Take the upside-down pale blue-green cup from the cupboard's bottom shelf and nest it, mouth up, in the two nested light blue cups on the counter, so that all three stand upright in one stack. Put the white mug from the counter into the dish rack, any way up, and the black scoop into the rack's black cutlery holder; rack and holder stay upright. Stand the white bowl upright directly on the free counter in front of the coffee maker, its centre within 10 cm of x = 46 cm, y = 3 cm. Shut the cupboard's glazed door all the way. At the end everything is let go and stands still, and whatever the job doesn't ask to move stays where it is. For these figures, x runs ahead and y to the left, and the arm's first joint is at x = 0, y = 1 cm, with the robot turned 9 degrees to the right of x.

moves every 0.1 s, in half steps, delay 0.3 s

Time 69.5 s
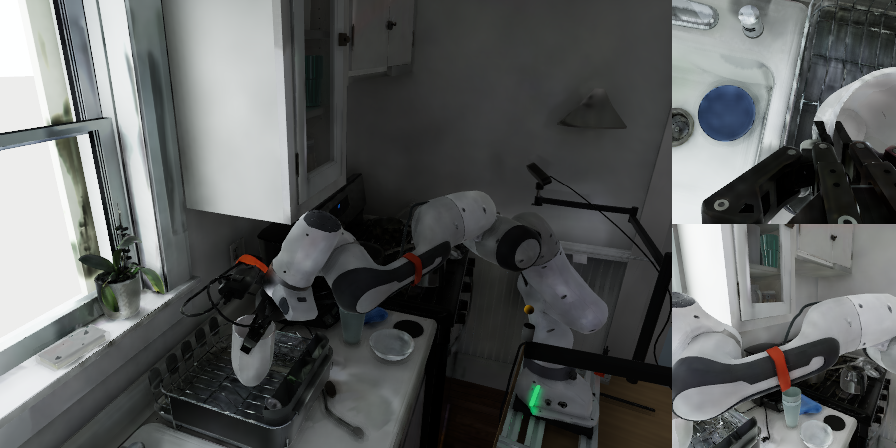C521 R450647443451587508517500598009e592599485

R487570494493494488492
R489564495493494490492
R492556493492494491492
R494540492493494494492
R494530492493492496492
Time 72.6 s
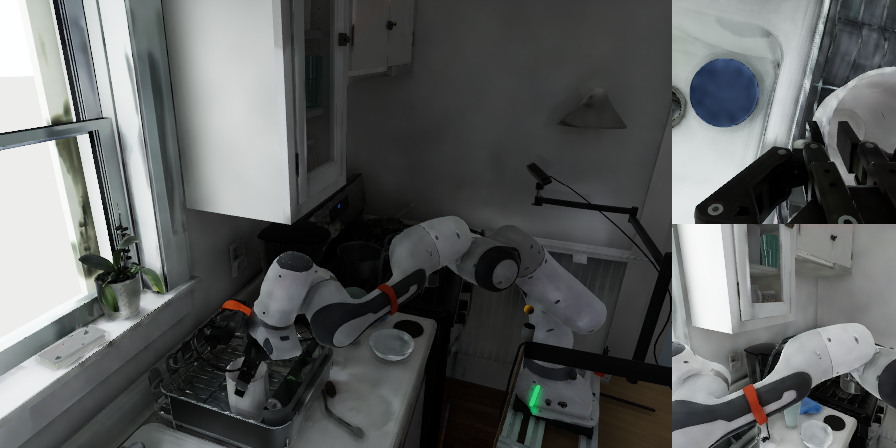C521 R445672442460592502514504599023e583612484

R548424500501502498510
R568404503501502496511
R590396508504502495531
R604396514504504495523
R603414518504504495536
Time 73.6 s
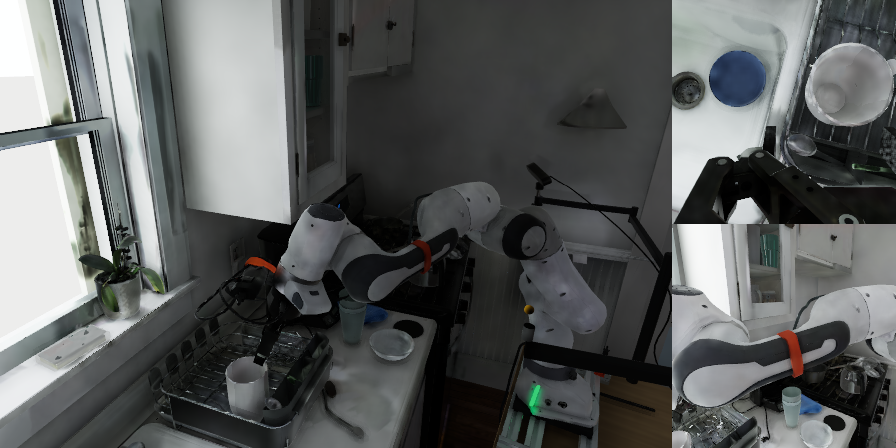C521 R460645440458591501511504599081e596594488

R510514509499508496500
R507508506499508498500
R505502504
R505500504
R503498503
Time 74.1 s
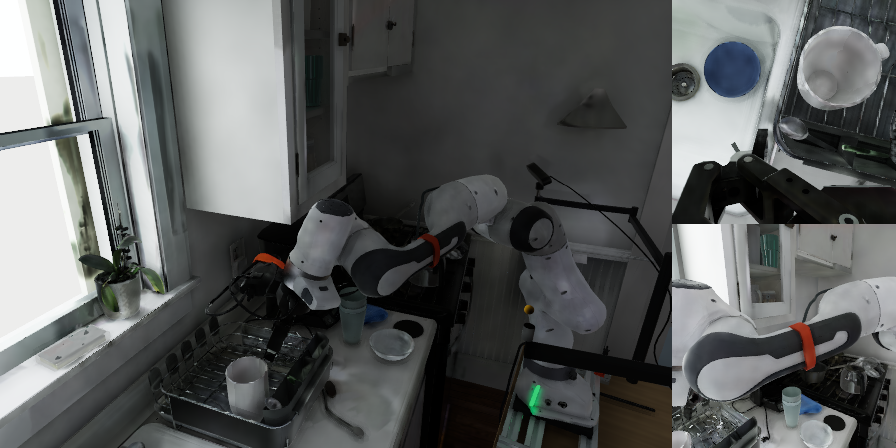C521 R464645442460592502513503599088e600590489

hold
hold
hold
hold
hold
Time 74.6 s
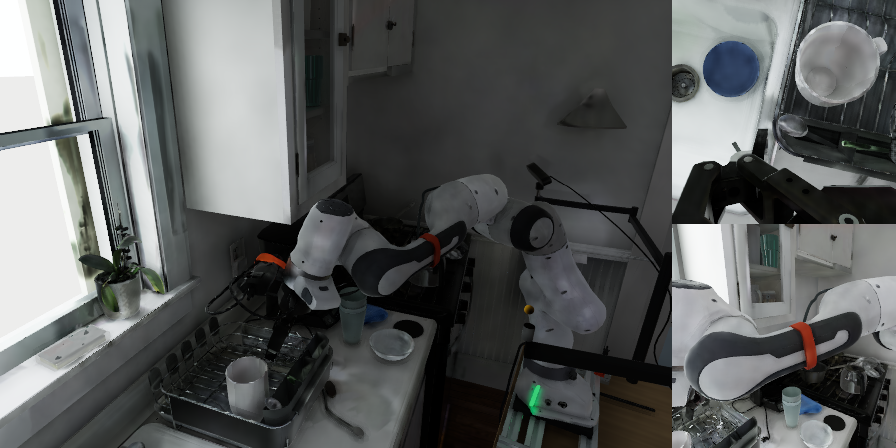C521 R465645442461592503515504599088e600590490

hold
hold
hold
hold
hold
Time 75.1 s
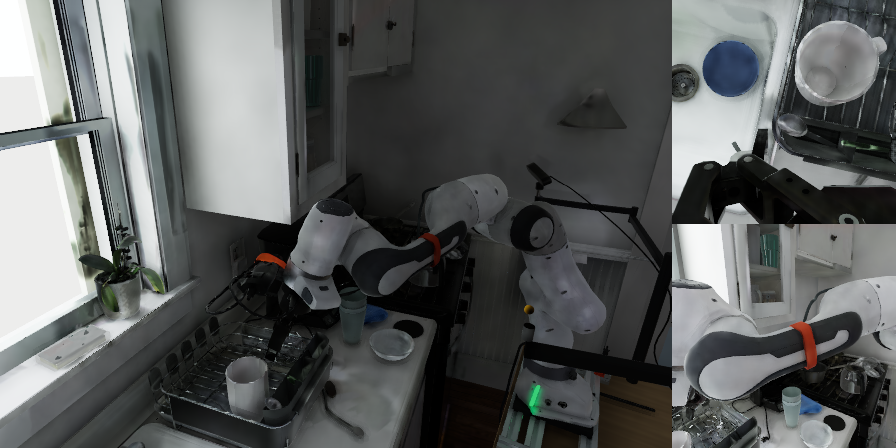C521 R465645442461592503515504599088e600590490

hold
hold
hold
hold
hold
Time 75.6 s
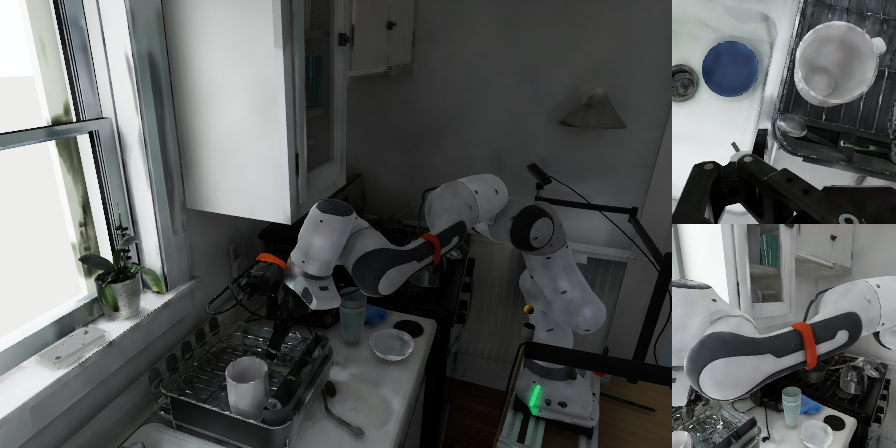C521 R465645443461592503515503599088e600590490

done
